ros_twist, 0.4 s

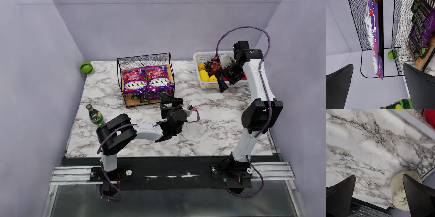R 395 -302 201, 29 16 -94, 56 -82 3, 79. L 329 37 179, 99 10 -10, -10 0 -99, 85. Camera -180 47 954, 51 -1 -86, -2 -100 0

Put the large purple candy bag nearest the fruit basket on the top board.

right_twist: {linear: {x: 0.000, y: 0.000, z: 0.000}, angular: {x: 0.00, y: 0.00, z: 0.00}}
right_gripper: {position: 0.080}
left_twist: {linear: {x: -0.001, y: 0.000, z: 0.001}, angular: {x: 0.00, y: 0.00, z: 0.00}}
left_gripper: {position: 0.085}
